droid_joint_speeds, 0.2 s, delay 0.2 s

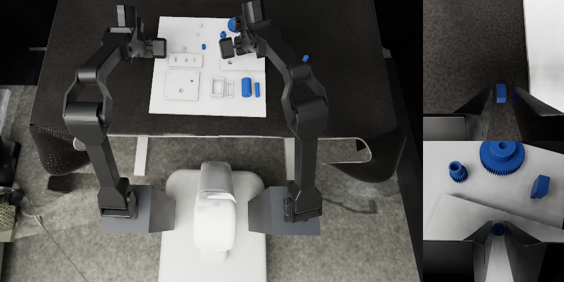R joints 15 130 100 -27 0 0, 544 -105 35, 53 14 -84, 25 -97 0, 9. L joints -1 122 87 -22 -1 0, 527 239 35, 55 -1 -84, -2 -100 -1, 19. Camera -46 -7 838, 29 1 -96, 1 -100 0

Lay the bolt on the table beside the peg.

[-0.01, -0.10, 0.16, -0.27, 0.00, 0.00, 0.96, -0.44, 0.15, 0.30, -0.11, -0.03, -0.04, 0.76]
